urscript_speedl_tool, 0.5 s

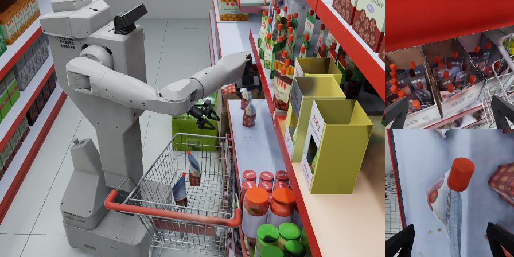R 274 950 1661, 20 96 18, 98 -20 -2, 77. L 122 1176 1767, 87 38 -33, -35 1 -93, 89. Camera 1116, 0 56 83, 100 0 0

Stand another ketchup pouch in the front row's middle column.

speedl(in_tool([-0.023, -0.066, -0.116, 0.00, 0.07, 0.00]), a=5) # right
rq_move(34) # right
speedl(in_tool([0.000, 0.000, 0.000, 0.00, 0.00, 0.00]), a=5) # left
rq_move(1) # left
